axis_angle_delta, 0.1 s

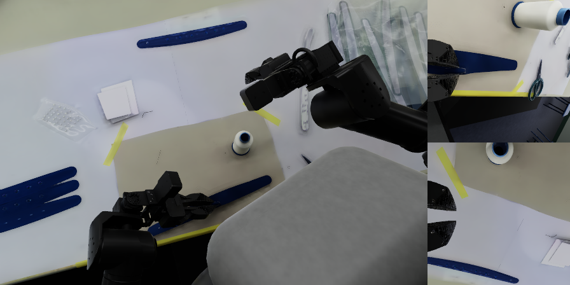R 445 -131 173, 37 25 -90, 88 23 42, 14. L 183 61 41, -16 -76 -63, -93 -9 35, 9. Camera 155 63 860, 24 -8 -97, -30 -95 0

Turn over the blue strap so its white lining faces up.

right position: 0.0 0.0 0.0; gripper: 1.5
left position: 1.8 -0.2 0.2; rotation: -0.12 0.99 -0.06 8.6; gripper: 0.0
